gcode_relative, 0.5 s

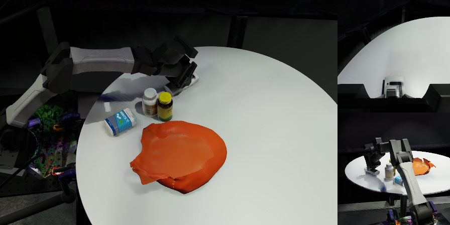R 569 252 20, 59 52 -62, 66 -75 0, 35. Camera 583 -723 1172, -4 58 -81, 100 8 1

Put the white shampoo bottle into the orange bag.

G91 G1 X-23.1 Y-20.0 Z77.6 A-0.4 B0.6 C-1.0 S0.0
